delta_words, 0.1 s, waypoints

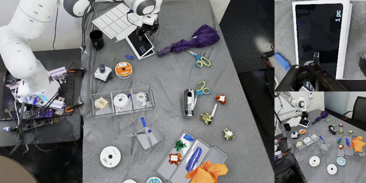R 53 1015 898, -13 99 -9, 88 15 46, 70. Camera 1071, 0 89 45, 100 0 0

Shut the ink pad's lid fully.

R right 8 down 31 away 7 tipaway 2 tipright 2 close 1
